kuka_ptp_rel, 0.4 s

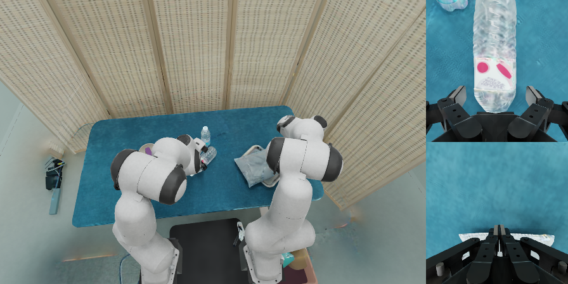R joints 2 17 -27 -130 34 148 -30, 509 -480 105, 18 10 -98, -91 -37 -20, 1. L joints -41 12 15 -147 -34 168 2, 446 60 67, 15 -15 -98, -66 -75 2, 85. Camera -158 12 1217, 55 -4 -84, -5 -100 1

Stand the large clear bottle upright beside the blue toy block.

R: GRIP(0.0)
L: PTP_REL {A1 2.81, A2 3.73, A3 -3.77, A4 1.83, A5 -5.20, A6 1.84, A7 4.34}
L: GRIP(84.5)
